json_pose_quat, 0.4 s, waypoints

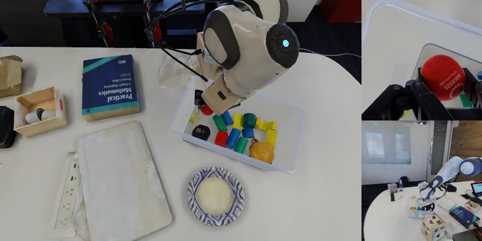R 539 289 48, -24 -25 -94, 2 96 -27, 47. Camera 868 215 598, -45 -2 -89, 0 100 -2
{"arm": {"position": [0.539, 0.289, 0.048], "rotation": [0.118, -0.028, -0.984, 0.133], "gripper": 0.047}}

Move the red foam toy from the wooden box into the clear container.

{"arm": {"position": [0.536, 0.286, 0.039], "rotation": [0.109, -0.028, -0.986, 0.124], "gripper": 0.008}}
